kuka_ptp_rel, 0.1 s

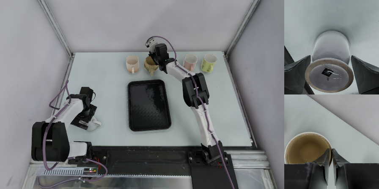R joints 24 143 118 -4 7 -18, 625 -58 95, 84 25 -48, 44 -84 33, 7. L joints -2 75 40 -53 -22 -77, 191 332 52, 6 36 -93, 97 -24 -4, 86. Camera -178 4 947, 52 3 -86, 2 -100 -2

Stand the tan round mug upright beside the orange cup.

R: GRIP(0.0)
L: PTP_REL {A1 0.13, A2 -0.06, A3 -0.04, A4 0.04, A5 0.01, A6 0.13}
L: GRIP(86.0)
